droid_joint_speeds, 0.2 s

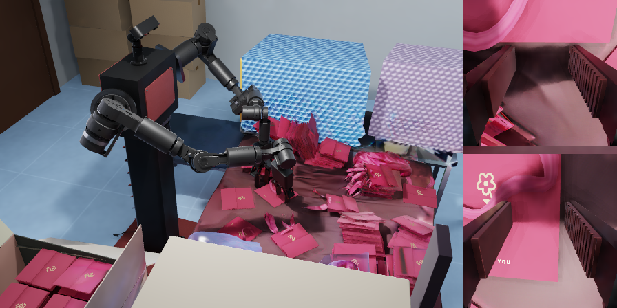R joints -27 87 70 -36 49 78 -24, 554 25 21, 0 33 -95, 82 -54 -19, 47. L joints 28 94 -47 -67 -46 100 -38, 437 94 14, 0 0 -100, -55 -84 0, 49. Camera 866 -1473 1280, -28 77 -56, 94 34 0

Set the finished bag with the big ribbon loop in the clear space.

[0.02, 0.04, 0.02, 0.08, -0.03, -0.01, -0.01, 0.43, -0.01, 0.01, 0.01, 0.04, 0.00, -0.03, 0.02, 0.41]
